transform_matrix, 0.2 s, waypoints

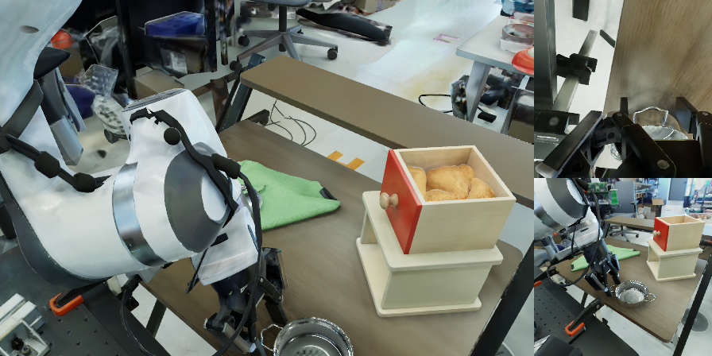R 445 -87 19, 11 -36 -93, 95 31 -1, 56. Camera 217 -325 557, 53 56 -63, 73 -69 0
matrix: -0.291 0.950 0.109 0.445 0.880 0.311 -0.358 -0.087 -0.375 -0.008 -0.927 0.019; gripper: 0.056

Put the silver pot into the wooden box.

matrix: -0.292 0.950 0.110 0.445 0.880 0.312 -0.358 -0.087 -0.374 -0.008 -0.927 0.020
